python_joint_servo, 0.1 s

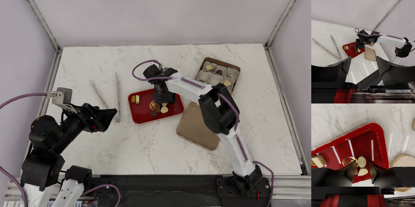R joints 41 132 106 -50 19 45, 381 -8 21, 38 -7 -92, -10 -99 3, 42. L joints -12 23 45 -30 18 -28, 183 194 312, 85 -51 -13, -38 -78 50, 87. Camera -169 7 955, 50 3 -86, 0 -100 -3
right.servo_j([0.707, 2.311, 1.857, -0.867, 0.325, 0.779])
right.gripper.move(0.042)
left.servo_j([-0.214, 0.402, 0.784, -0.521, 0.312, -0.480])
left.gripper.move(0.087)

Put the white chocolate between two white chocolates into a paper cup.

right.gripper.move(0.039)
